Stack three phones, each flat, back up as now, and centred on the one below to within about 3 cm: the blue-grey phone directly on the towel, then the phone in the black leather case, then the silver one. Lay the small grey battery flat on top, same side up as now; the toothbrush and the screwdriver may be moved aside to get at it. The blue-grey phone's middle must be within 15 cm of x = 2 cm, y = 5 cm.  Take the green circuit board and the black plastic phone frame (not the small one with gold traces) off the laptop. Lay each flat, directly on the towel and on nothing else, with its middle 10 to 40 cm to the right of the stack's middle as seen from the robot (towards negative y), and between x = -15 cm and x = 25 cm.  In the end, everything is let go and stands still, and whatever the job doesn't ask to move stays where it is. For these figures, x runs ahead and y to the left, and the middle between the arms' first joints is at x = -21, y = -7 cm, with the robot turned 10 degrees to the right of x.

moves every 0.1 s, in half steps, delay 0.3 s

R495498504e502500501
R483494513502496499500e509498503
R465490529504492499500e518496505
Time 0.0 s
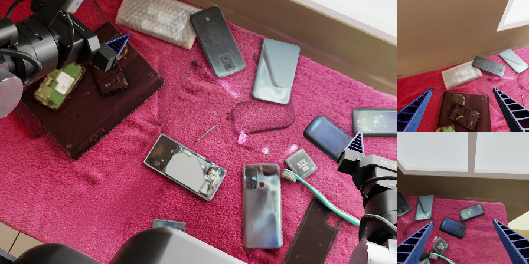C576 R580726302522558578595504470104e545721203 L463727358553559561575501434103e404714263

R446486541504488501500e528494508
R428488547502486501500e536492514
R414492547502484499500e542488515
R399500541502480499500e545486512
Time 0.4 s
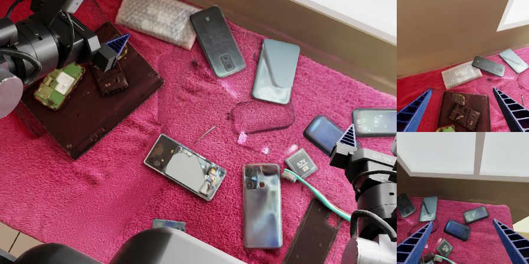C576 R574725307518557580597505474104e548721203 L463727358553559561575501434103e404714263

R391512533500478500500e550482512
R391528518496480499500e554478513
R392544503493480498500e554476513
R400560486491480498500e555472511
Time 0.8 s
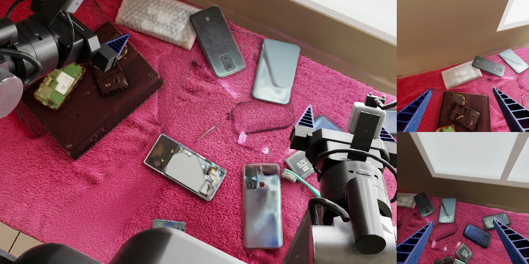C576 R554725315508556583599507486104e557718206 L463727358553559561575501434103e404714263

R413578468487482498500e555468511
R432590454482486495500e553466511
R451596440482488495500e551464510
R471598431482492495500e549462504
